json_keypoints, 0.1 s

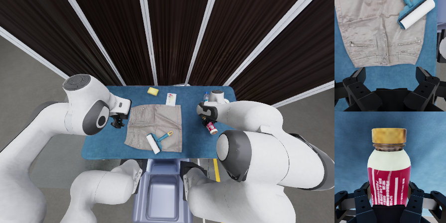R 408 -351 51, -46 -18 -87, 36 -93 1, 52. L 327 257 319, -1 -1 -100, -100 -2 1, 85. Camera 190 -3 874, 35 3 -94, 11 -99 1
{"right": {"points": [463.6, -328.9, 155.3, 394.9, -316.9, 51.1, 420.6, -384.5, 51.5]}, "left": {"points": [329.2, 258.1, 439.1, 275.0, 255.4, 319.9, 379.9, 257.7, 318.4]}}

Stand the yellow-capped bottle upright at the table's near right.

{"right": {"points": [462.7, -327.2, 182.1, 400.7, -334.1, 78.4, 411.8, -363.4, 78.5]}}
